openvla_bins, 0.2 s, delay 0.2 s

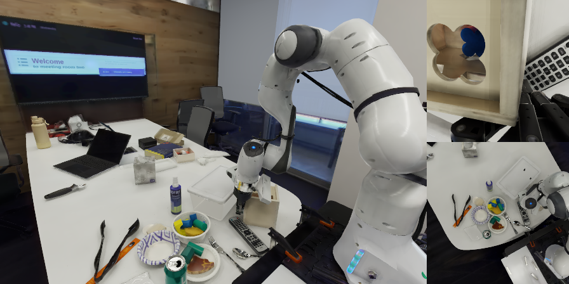R 110 303 900, -7 82 56, -20 54 -82, 0. Camera 641, 3 -94 -33

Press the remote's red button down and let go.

128 129 128 128 128 128 1
